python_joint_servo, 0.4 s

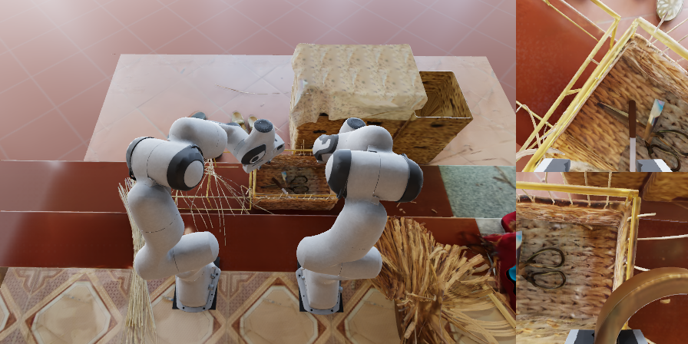R joints -7 10 -5 -142 3 149 26, 457 -349 259, -4 2 -100, 9 -100 -3, 13. L joints 16 21 -45 -133 25 146 -40, 446 -19 272, 0 -2 -100, 59 -81 1, 39. Camera -181 -9 1385, 47 1 -88, 1 -100 -1
right.servo_j([-0.124, 0.176, -0.082, -2.477, 0.047, 2.608, 0.447])
right.gripper.move(0.013)
left.servo_j([0.286, 0.369, -0.793, -2.315, 0.440, 2.540, -0.690])
left.gripper.move(0.039)

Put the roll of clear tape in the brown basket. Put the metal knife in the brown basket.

right.servo_j([-0.052, 0.195, -0.026, -2.454, 0.019, 2.644, 0.481])
right.gripper.move(0.000)
left.servo_j([0.497, 0.117, -0.931, -2.509, 0.180, 2.573, -0.410])
left.gripper.move(0.040)
